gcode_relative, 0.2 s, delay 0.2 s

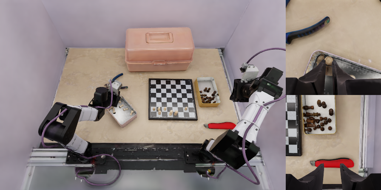R 235 -431 225, 57 0 -82, 0 -100 0, 28. L 339 157 40, 74 -44 -50, -51 -86 0, 11. Camera -162 13 956, 49 0 -87, -1 -100 0

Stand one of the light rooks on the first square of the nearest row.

T1 G91 G1 X0.0 Y0.0 Z0.0 A0.0 B0.0 C0.0 S28.9
T2 G91 G1 X-6.7 Y1.4 Z24.6 A0.0 B0.0 C0.0 S3.1
